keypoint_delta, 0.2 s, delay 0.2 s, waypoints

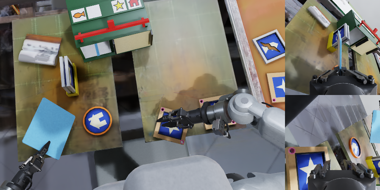R 71 1095 163, -80 59 -7, -58 -75 33, 36. L -316 1006 81, 34 50 80, 69 -71 15, 4. Camera 1153, 0 97 24, 100 0 0

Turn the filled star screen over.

R518517417468465581499442589 L524433577511541464510526474
